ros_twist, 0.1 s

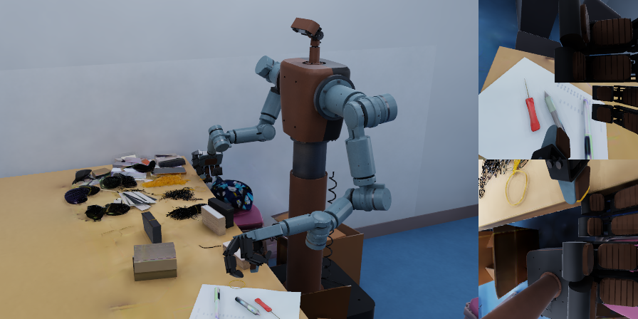R 357 -346 -6, 21 73 -65, 45 51 73, 6, tips -71 -83 97, -68 -98 103, -45 -104 98, -14 -81 60, 5 -92 53. L 501 597 106, 2 44 -90, 88 41 22, 47, tips -74 75 107, -79 132 114, -56 144 113, -12 83 61, 8 91 52. Camera 937 1743 893, -32 -88 -34, -94 34 0

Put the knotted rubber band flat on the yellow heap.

right_twist: {linear: {x: -0.005, y: -0.004, z: -0.002}, angular: {x: 0.00, y: 0.04, z: 0.01}}
right_gripper: {position: 0.005}
right_thumb: {thumb_x: 0.000, thumb_y: 0.000, thumb_z: 0.000}
right_index: {index_x: 0.000, index_y: 0.000, index_z: 0.000}
right_middle: {middle_x: 0.000, middle_y: 0.000, middle_z: 0.000}
right_ring: {ring_x: 0.000, ring_y: 0.000, ring_z: 0.000}
right_little: {little_x: 0.000, little_y: 0.000, little_z: 0.000}
left_twist: {linear: {x: 0.000, y: 0.000, z: 0.000}, angular: {x: 0.00, y: 0.00, z: 0.00}}
left_gripper: {position: 0.048}
left_thumb: {thumb_x: 0.000, thumb_y: 0.000, thumb_z: 0.000}
left_index: {index_x: 0.000, index_y: 0.000, index_z: 0.000}
left_middle: {middle_x: 0.000, middle_y: 0.000, middle_z: 0.000}
left_ring: {ring_x: 0.000, ring_y: 0.000, ring_z: 0.000}
left_little: {little_x: 0.000, little_y: 0.000, little_z: 0.000}
